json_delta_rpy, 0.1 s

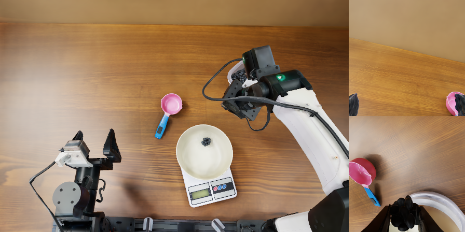R 349 -115 160, 20 29 -94, -48 -80 -35, 20. L 245 248 188, 100 -1 -10, 1 -97 23, 88. Camera 71 33 827, 34 1 -94, 2 -100 0

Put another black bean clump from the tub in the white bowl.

{"right": {"position": {"x": -25.0, "y": 10.5, "z": 1.7}, "rotation": {"roll": -2.5, "pitch": 0.4, "yaw": 4.4}, "grip": 0.20}}
